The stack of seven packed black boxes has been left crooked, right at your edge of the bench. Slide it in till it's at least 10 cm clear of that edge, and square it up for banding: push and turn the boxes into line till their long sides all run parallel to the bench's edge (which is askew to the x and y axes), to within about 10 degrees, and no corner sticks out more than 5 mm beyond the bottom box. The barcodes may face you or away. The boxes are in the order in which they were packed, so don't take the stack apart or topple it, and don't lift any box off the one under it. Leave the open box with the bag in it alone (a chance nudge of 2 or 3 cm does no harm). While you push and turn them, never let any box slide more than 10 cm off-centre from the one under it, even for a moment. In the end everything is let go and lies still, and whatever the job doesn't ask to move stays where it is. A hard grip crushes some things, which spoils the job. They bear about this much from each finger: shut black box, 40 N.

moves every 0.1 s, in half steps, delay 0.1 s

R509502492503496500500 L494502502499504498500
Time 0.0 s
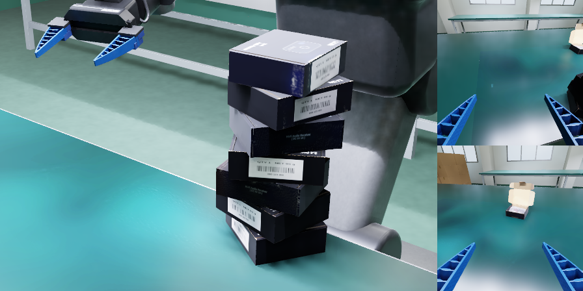C524 R445581497461525411408501540101e531547584 L572584399424527440437498578101e633549504

R519506485504494499500 L490504503497508500500
R523506481504492499500 L487506503497510500500e527492476
R522506482506492501500e479474525 L487506503497510500500e531486475
R523506484504492499500e476472528 L488510507500510500500
R529510484503490497500 L488508505500510500500
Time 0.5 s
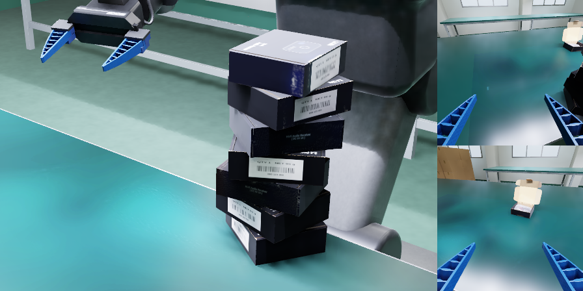C524 R449582493467528410406499535101e529544587 L569585400420526446444500583101e637549500

R524508482504492499500 L485506504500512500500
R524508482504492499500 L487506503500510500500e518498475
R526506481504492499500 L486504501498510501500e518498475
R524508482504492499500e482488512 L485506504501510502500
R520506486502492499500 L488506505501508502500
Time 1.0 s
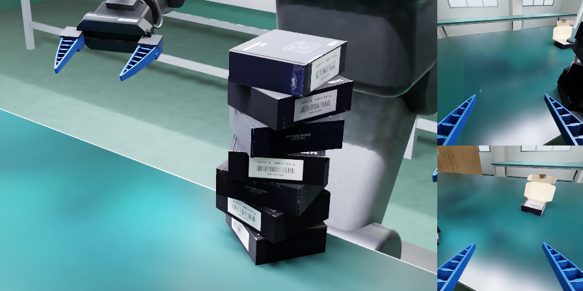C524 R455584489473532409404499528101e526542590 L566586401415526453452500588101e640549495

R521508488502494499500 L490504503498508501500
R523508487502494499500 L487504503498510501500
R526508484502492499500 L487506503501510502500
R526508484504492499500 L487506503501510502500
R526506484503492500500 L487506503498510501500
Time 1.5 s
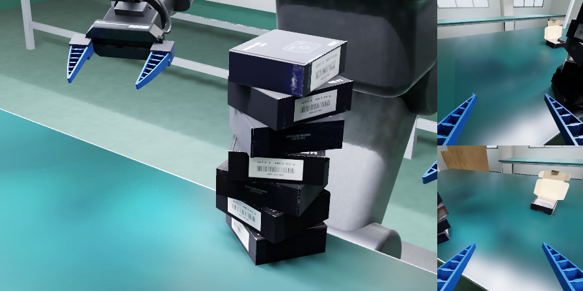C524 R461587485479535409403499522101e523541591 L563588401412525460459500591101e641551490

R526506484502490499500 L485504504498510501500
R523508487502492499500 L487504503501510502500
R521508485501494502500 L488504502500510500500
R524508485500494500500 L487504503500510500500
R526508484502492499500 L487506506500510503500
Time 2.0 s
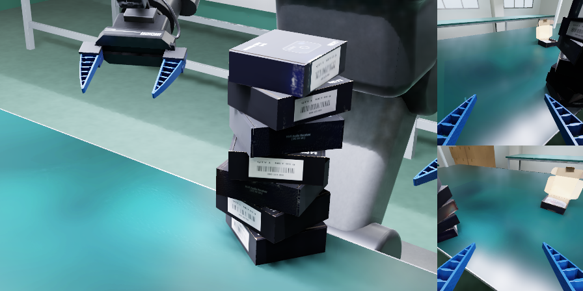C524 R467589482485536408401499516101e521541592 L560589402408525468467500594101e642553485

R524510485503492500500 L487506503500510503500
R524506485500492500500 L488506502500510500500
R526508484500492500500 L487504503500510500500
R523510487500492500500 L488504505500508500500
R523510487500492500500 L488504505498508501500
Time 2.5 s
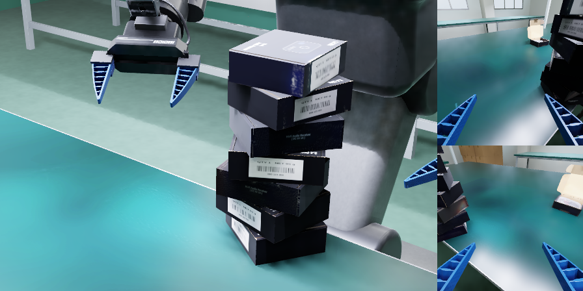C524 R473592479491537408400499509101e519542591 L556590403406524476475500597101e642555480

R524510488500492500500 L487506503498510501500
R525510487500492500500 L487506503501510502500
R525512487502492499500 L487504503501510502500
R525512487502492499500 L487504503500510500500
R525512487500492500500 L487504503498510501500
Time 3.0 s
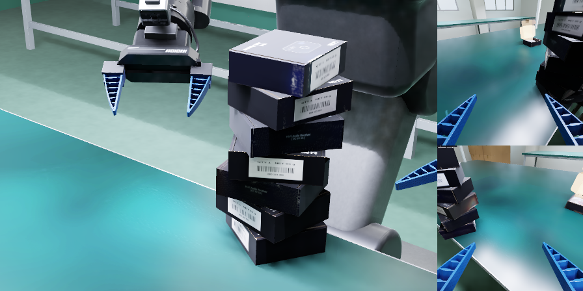C524 R479595476497538408400499503101e518544591 L553591404404523484484500599101e642557474

R525512487500494500500 L488506505500510503500
R524512488499494498500 L488506505501510502500
R523510487497494500500 L487504503500510500500
R523512487498492501500 L487504503500510500500
R525512487499492498500 L487506503500510500500
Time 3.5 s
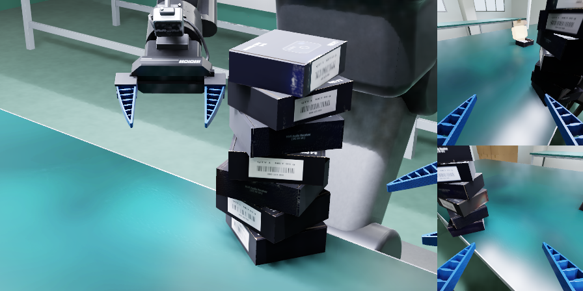C524 R485598473503537407400499496101e517547589 L550593405403522493492500600101e641558469

R524512488499494498500 L487506503498510501500
R523512487500494500500 L488504505500510503500
R524512485500492500500 L490504503501508502500
R515506490 L493502501
R515508493497496500500 L491504502500506500500
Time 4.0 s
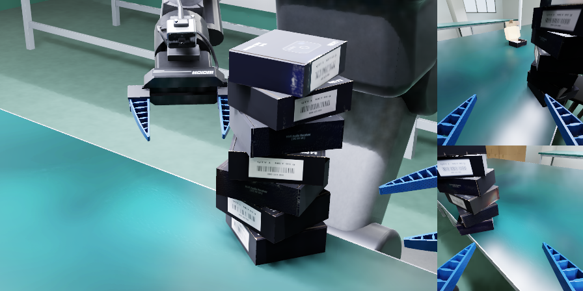C524 R491601470509537408400499490101e516550588 L548594406402521499499500600101e640560464

R521512491497494500500 L490506503500510500500
R524514488499494498500 L488506505498510501500
R523512487497494500500 L488504505498510501500
R524512485497492500500 L488504505501510502500
R524512485497492500500 L488504502500510500500
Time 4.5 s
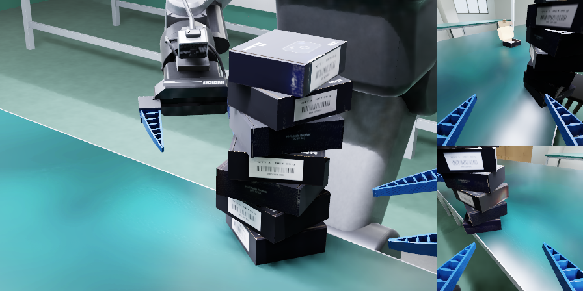C524 R496604467514535408401499485101e516552586 L545595407402520508508500600101e638561459

R523512487497494500500 L488504502500510500500
R514508491 L491504502
R515508490499496498500 L491504502500506500500
R521512488497492500500 L490506503500508500500
R523514487496492498500 L490504503498508501500
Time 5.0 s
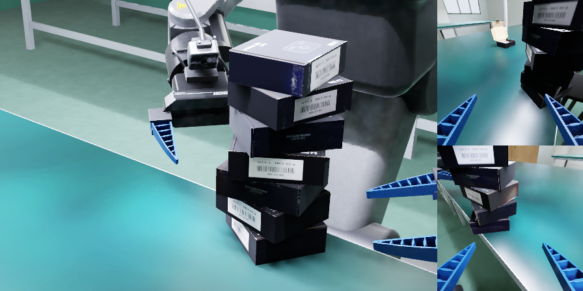C524 R501607465519534408402499479101e516555583 L542596407403520514514500599101e636562454

R520512486496494498500 L490504503500508500500
R518510488497494500500 L490504503501508502500
R517508489 L491504502501508502500
R515508490497496500500 L491504502500506500500e501492476
R514508491496496498500 L493502501500506500500e504490476
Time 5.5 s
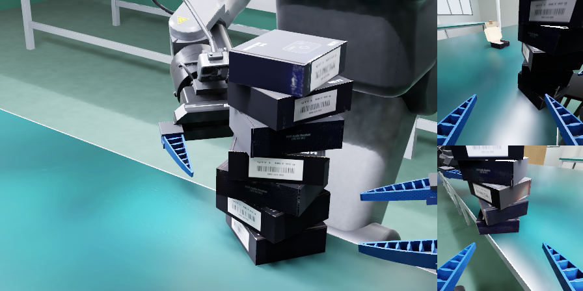C524 R506610462524532408403499475101e515558581 L540597408404519520521500598101e634563450

R512508493499496498500 L495504504500506500500
R509506492 L496502501
R509504492497498500500 L496502501500504500500
R508504494497498500500 L495502504
R508506494499496498500 L496502501500504500500
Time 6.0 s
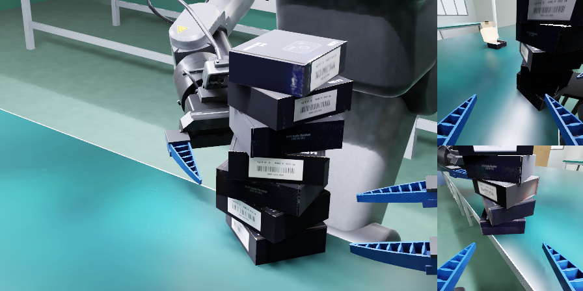C524 R508612461526530408404499472101e515560579 L539598408405519524524500597101e634562446

R508504494 L496502501e503490482
R508504494 L496502501500504500500e505488481
R508502494497498500500 L498504504
R506502495
R505504496 L497500500500504500500
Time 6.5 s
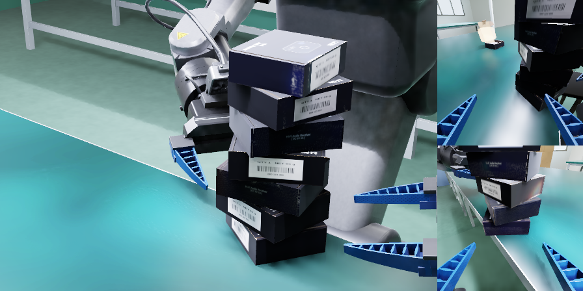C524 R510613460528529409405499470101e515561578 L538598409405519526527500596101e634561443

R506504495499498498500 L497500500
R506502495 L497500500
R506502495 L497502503500502500500
R506502495499498498500 L497502503e501492486
R506504495e487506497 L497502503498504501500e502490483
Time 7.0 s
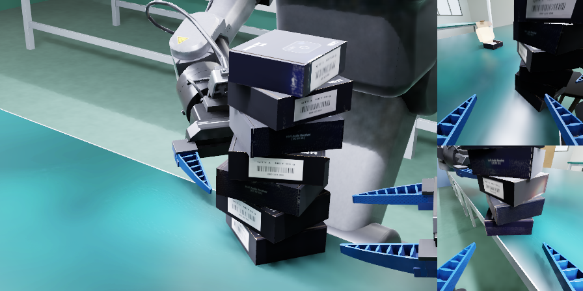C524 R512614459530528409405500469101e515562577 L537598409406518528529500596101e633561442

R505502493498498501500
R507504496 L497502500
R503502497 L497500500500502500500
hold
hold
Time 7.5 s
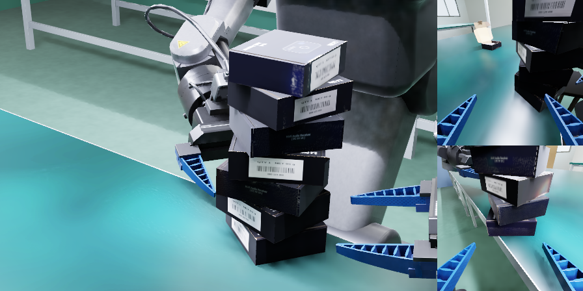C524 R512615459530528409405499468101e514563576 L536598409406518530530501595101e633560440

hold
hold
R503502487
R507502476
R507500471
R506500472
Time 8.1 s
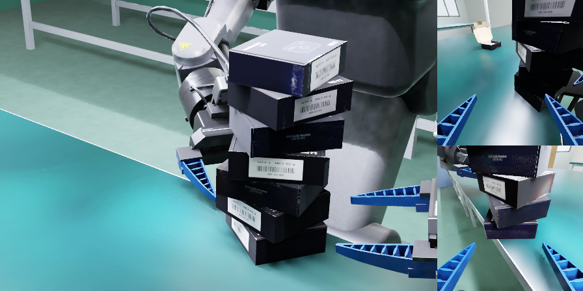C524 R513615455530528409405499468101e513564574 L536598409406518530531500595101e633560440

R505500475
R507500476
R505500481e484510490
R504500483e482508491
R507502486
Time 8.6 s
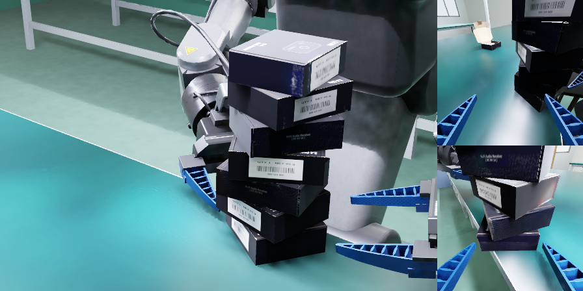C524 R514615449530528409405499468101e512567571 L536598409406518530531500595101e633560440

R505502488
R504502486
R504502486
R504500489
R502500490e483504496
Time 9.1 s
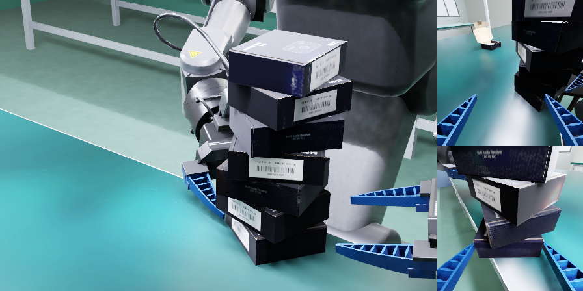C524 R516616446530528409405499468101e510569569 L536598409406518530531500595101e633560440

R504500492e482504497
R505502493
R503502495
R501502494
R502500493
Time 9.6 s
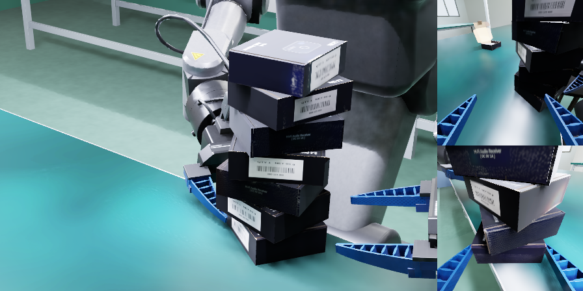C524 R516616444530528409405499468101e508570568 L536598409406518530531500595101e633560440

R504500492
R504500492
R502500493
R502500493e486504496
R502500493e483504496
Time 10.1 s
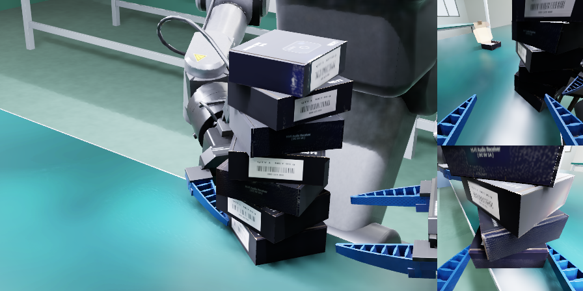C524 R517616442530528409405499469101e508570567 L536598409406518530531500595101e633560440

R503502495
hold
R500502500499498498482
R500500500499500498482
R498502501500500500491
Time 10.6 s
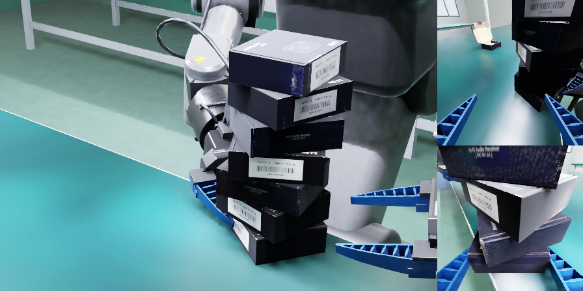C524 R517616442531527409405499468092e506571566 L536598409406518530531500595101e633560440

R500500500500500500492
R500502500500500500492
hold
R495500497500498500490 L497502500
R492498494500494500490 L494502499
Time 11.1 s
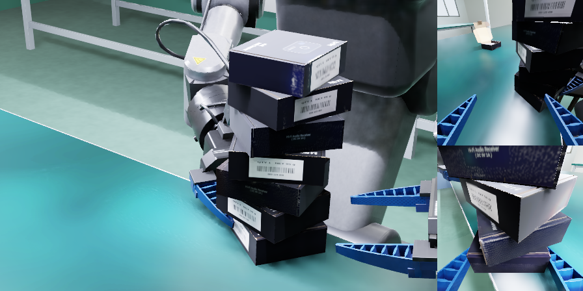C524 R517616441532527409406500467092e505571565 L536599409406518530531500595101e633560440

R484498487500490500490 L488504502
R478500482498488501490 L484506500
R472500479498486501490 L482506500501500502500
R471500480500486503490 L482506500
R474500485500492503490 L487506500
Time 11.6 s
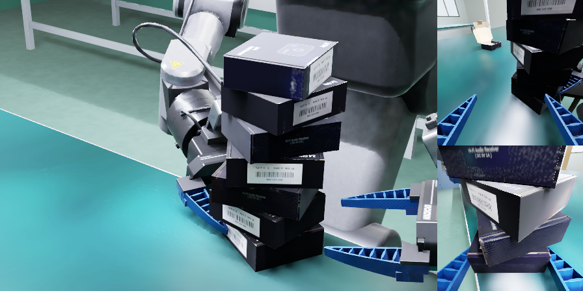C524 R514616438543527414410500456092e496573559 L533600409406518530531500595101e631561439

R474500485500492503490 L487506500
R472500482500488503490 L484506500
R467500478498488501490 L482506500e491500489
R467498478498488501490 L482506500501500502500
R473500483500494503490 L487504500
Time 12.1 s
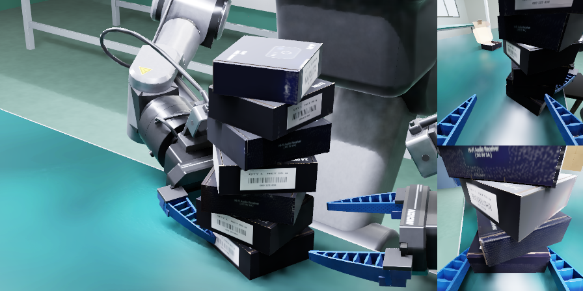C524 R509616434552526419416500446093e487575552 L529601409406517531531500595101e629562437

R473500483500494503490 L487502500
R472498482498488501490 L484504500
R468498477500486503490 L482508500
R467498475500488503490 L482506500500500503500
R475498482498494501490 L487504500
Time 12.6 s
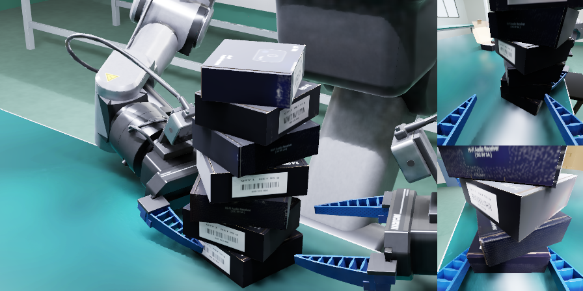C524 R505616430561527425423500437092e480575543 L525602409406516531531500595101e626564436

R475498482498494501490 L488504502
R476498483498492501490 L486504501
R473498480500492503490 L486504501
R476498481500492503490 L487504500
R478498482498494501490 L489506499
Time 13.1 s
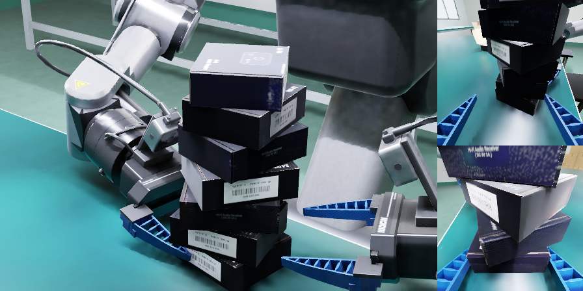C524 R501616427567527431428500430092e475573534 L523603409406516531531500595101e624565436

R479498484498494501490 L489504499
R481498487 L492504499
R481498487500498500490 L493504501
R483498488500496500490 L493504501
R483498486 L493502501
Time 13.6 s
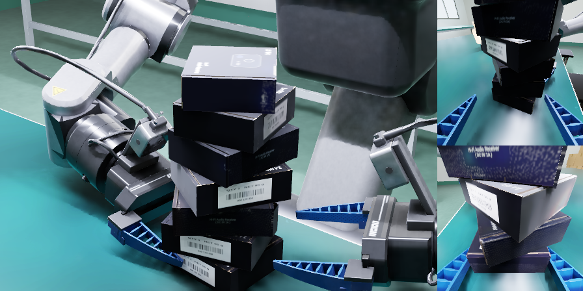C524 R498616425571527435433500426092e472572527 L521604409406516531531500595101e623566435

R484498487498498501490 L493502501
R487498490 L493502501
R487498490498498501490 L493502501
R487498490 L494504499
R487498490500498500490 L494504499501500502500
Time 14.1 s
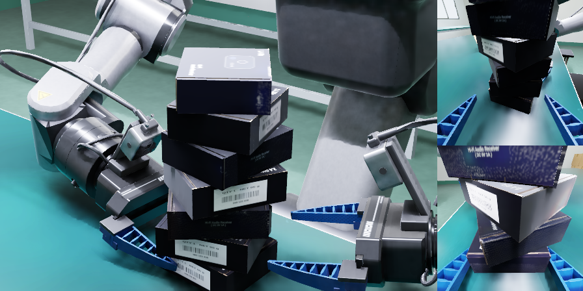C524 R497616423573527437435500424092e470570522 L519604409406516531531500595101e622566435

R487498490 L493502501
R487498490498498501490 L493500501
R488498492 L494500499
R488498489500498500490 L494502499
R488498489 L494502502
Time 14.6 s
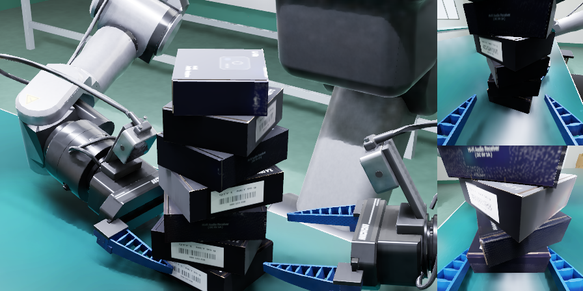C524 R495616422576527440438500422092e469569518 L518604409406515531531500595101e620566435

R488498489498500501490 L494502502
R488498492498498501490 L493502501
R489498493 L494502499
R492498494
R493498495
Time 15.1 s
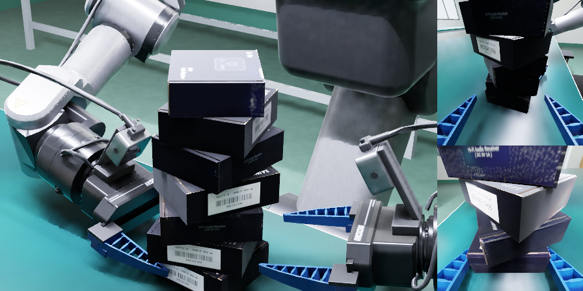C524 R494616421577527442439500420092e468567514 L517605409406515531531500595101e620567435

R493498495
R493498495
R495498497
R495498497
R495498497
R495498497
R496500498 L489502506
R499500498 L480504511500496500500
R501500502 L476502515
L481506515
L489504509
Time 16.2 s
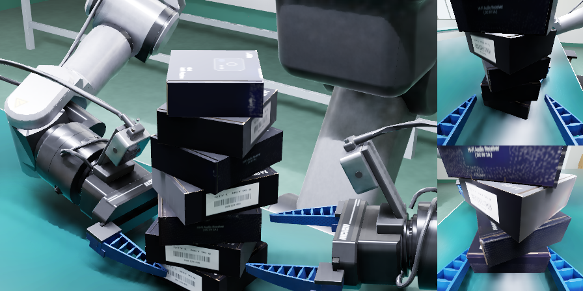C524 R494616420576527441439499421092e468567515 L513606411406515529529500596101e618568436

L487500506
L484498506
Re490494498 L482498507
Re489492499 L484498506
L485500504
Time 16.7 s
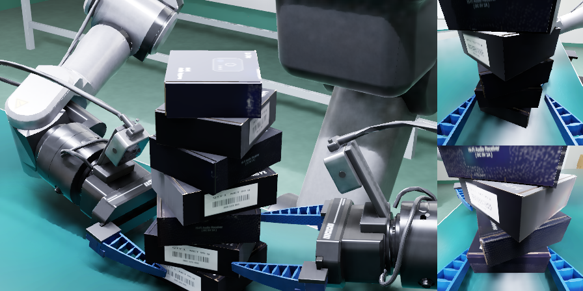C524 R494616420576527440438499421092e467567515 L509606412406515529529500596101e617569436

L487500506
L488500505
L490500503
L491498502
L493498504
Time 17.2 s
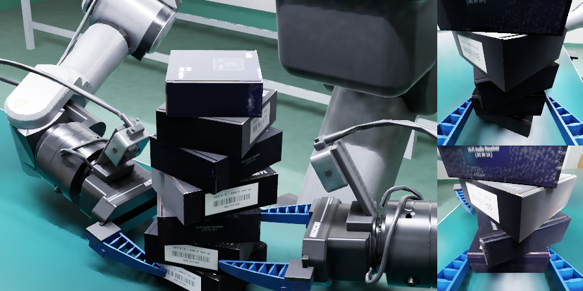C524 R494616420576527441439499421092e467567515 L507606413406515529530500596101e615570436

L493500504
L493498504
L493498504
L493500504
L493498504
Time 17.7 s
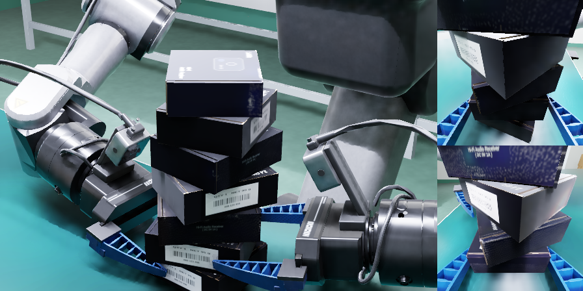C524 R494616420576527441439499421092e466566515 L505607414406515529530500596101e614570436

L491498502
Re490494498 L491500502
Re490492498 L493500504
L494500502
L496500501
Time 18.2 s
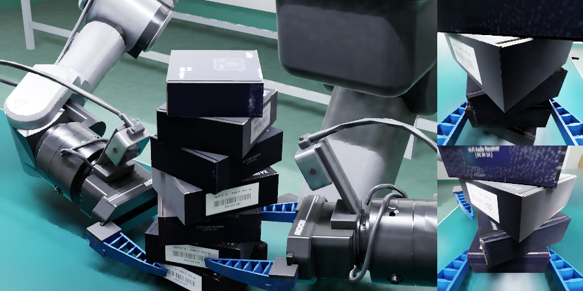C524 R494616420576527441439499421092e465566515 L503607414406515529530500596101e613571436

L496500501500498500482
L498500501500498500482
L501500504500500500491
L501500502500500500492
L501500502500500500492
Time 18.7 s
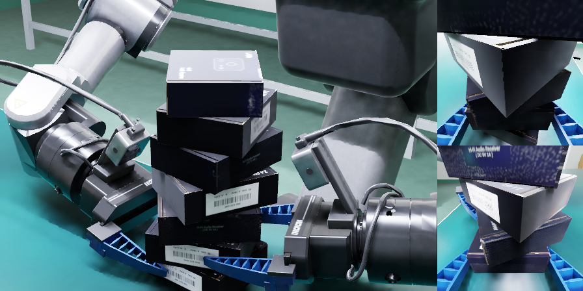C524 R494616421576527441439499421092e465566515 L502607414405515528529500596092e612571435

L501500502500500500492
L501500502500514500490
L500500500500528500490
L498500494500532500490
L498500491499532498490
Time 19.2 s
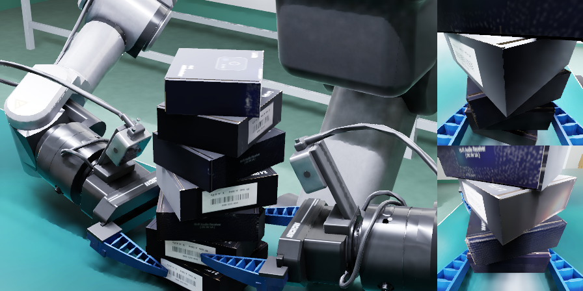C524 R494616421576527441439499421092e465566515 L503607415411514544544500590092e605568429

L495500491499532498490
L495498494500532500490
L493498495500516500490
L492500494
L496500495
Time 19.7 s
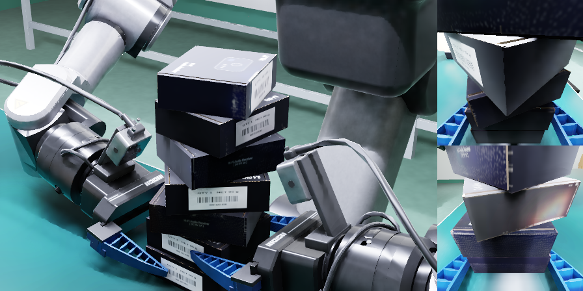C524 R494616421576527441439499421092e465566515 L503607415422515561561500579092e590563418

L496500495
L497500497
L497500497
L499500496
L499500496
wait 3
L499500496
L498500494499502498490
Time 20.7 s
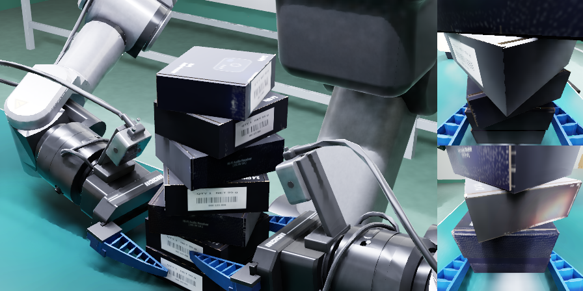C524 R494616421576527441439499421092e465566515 L502607415422515560561500579092e590563418

L498500494
L499500496
R500500500500500500514 L503500497500500500514
R502500499500500500510 L503500497500500500510
R503496497499500498507 L511498491500500500507
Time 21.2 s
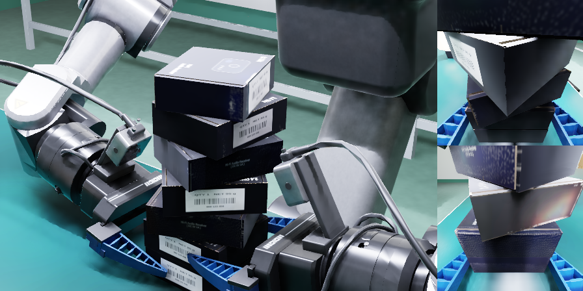C524 R494617421576527441439499421100e465566515 L502607414422515561561500579100e589562417

R507494496 L521498485e506484482
R507492496499500496500 L526498481e505480481
R509492495498500494500 L529506484
R507494496 L526502484
R507494496 L518500488
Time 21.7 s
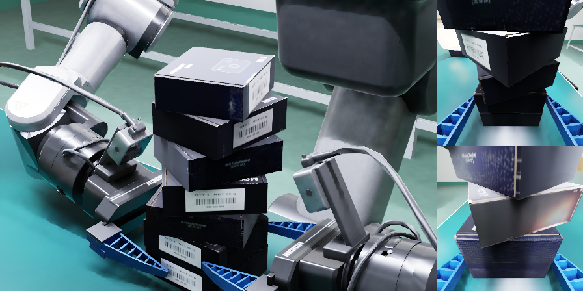C524 R495615420576525440439499421101e466566515 L508607409422515561561500579100e592560415

R507494496497500497500 L512494493501490502500
R507494496 L512492498503480503500
R507494496499500496500 L518488506503480503500
R507492496 L520480512503484503500
R507492496497500497500 L519476513503484503500e579492520
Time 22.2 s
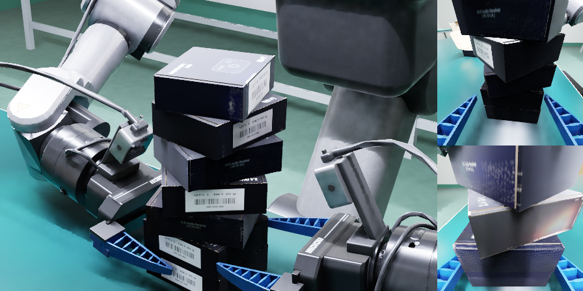C524 R497614419577522440439499421101e467566514 L510603408414513549549500587101e605561419

R506494498 L513486510501490502500e553490511
R506496498499500496500 L516490516501492502500
R507496496 L511480514503486503500
R509494495499500496500 L516480513504486502500
R506494495 L512486511501490502500
